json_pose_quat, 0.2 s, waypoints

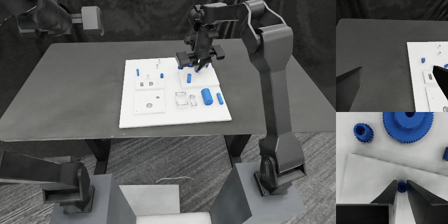R 473 -135 39, 20 5 -98, 23 -97 0, 10. L 357 245 277, 75 -1 -66, -1 -100 0, 86. Camera -171 32 533, 65 -4 -76, -8 -100 -1
{"right": {"position": [0.473, -0.135, 0.039], "rotation": [0.013, -0.988, -0.114, -0.101], "gripper": 0.010}, "left": {"position": [0.357, 0.245, 0.277], "rotation": [0.003, 0.911, -0.004, 0.413], "gripper": 0.086}}

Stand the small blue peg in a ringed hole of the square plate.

{"right": {"position": [0.473, -0.136, 0.043], "gripper": 0.003}}
